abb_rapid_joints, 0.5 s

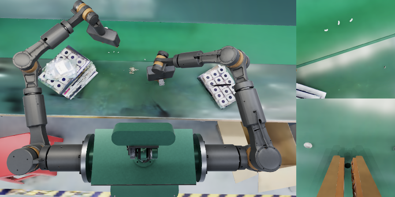R joints 5 100 136 71 113 -50 61, 448 -84 20, 1 0 -100, -17 98 -1, 4. L joints -14 80 12 -54 79 -78 156, 601 188 156, 23 -8 -97, -34 -94 -1, 71. Camera -45 -5 1122, 33 -1 -94, 0 -100 1
T_ROB_R: MoveAbsJ [4.9,100.0,135.9,70.8,113.1,-50.5,60.6], vmax, fine, tool0;
T_ROB_R: g_MoveTo 4.3;
T_ROB_L: MoveAbsJ [-14.1,80.0,12.4,-54.4,78.9,-77.6,156.4], vmax, fine, tool0;
T_ROB_L: g_MoveTo 71.4;

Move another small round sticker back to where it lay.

T_ROB_R: MoveAbsJ [4.4,99.7,135.7,70.5,113.2,-50.3,60.1], vmax, fine, tool0;
T_ROB_R: g_MoveTo 18.2;
T_ROB_L: MoveAbsJ [-14.0,80.1,12.7,-54.2,79.1,-77.6,156.5], vmax, fine, tool0;
T_ROB_L: g_MoveTo 72.0;
